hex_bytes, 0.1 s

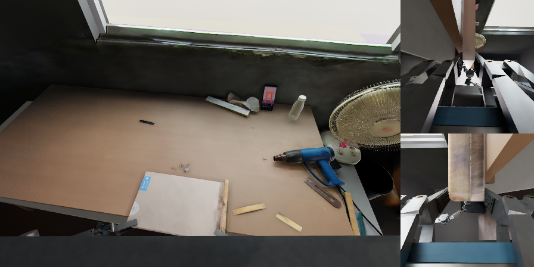R 56 791 166, -85 1 53, 0 100 -2, 58. L -267 809 209, 94 1 33, 0 -100 2, 21. Base. Camera 1020, -1 77 64, 100 1 0

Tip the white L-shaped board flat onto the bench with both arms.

7FC7FA7FF80080080017C7F78127FB7F27F27FA8138008007FD
